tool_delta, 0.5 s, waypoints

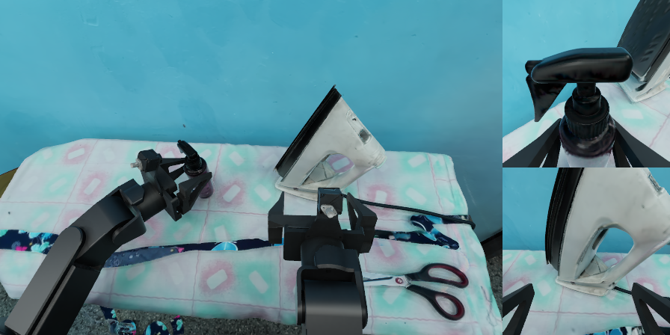R 71 432 204, 5 32 95, 100 0 -6, 99. L -136 480 298, 71 21 67, 69 0 -73, 47. Camera 560, -6 85 53, 100 7 0

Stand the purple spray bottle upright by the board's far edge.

L503501500500500500489
